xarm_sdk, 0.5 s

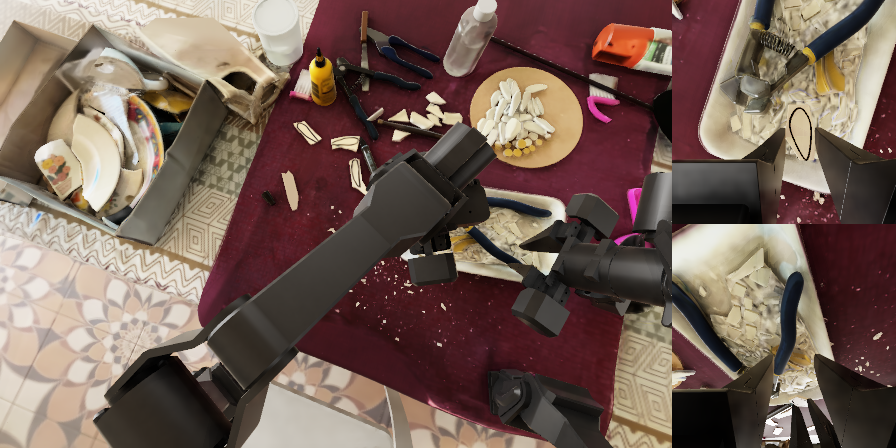R 212 -230 85, 20 28 -94, -85 53 -2, 31. L 267 -103 57, 5 -37 -93, -99 -14 0, 20. Camera 167 30 587, 19 4 -98, 1 -100 -4
right.set_servo_cartesian([212.4, -229.8, 85.3, -179.1, 20.2, -122.0])
right.set_gripper_position(308)
left.set_servo_cartesian([267.4, -102.8, 57.3, -180.0, -21.7, -82.1])
left.set_gripper_position(201)

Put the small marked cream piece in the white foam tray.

right.set_gripper_position(317)
left.set_servo_cartesian([269.5, -103.7, 31.7, -180.1, -21.6, -81.9])
left.set_gripper_position(161)
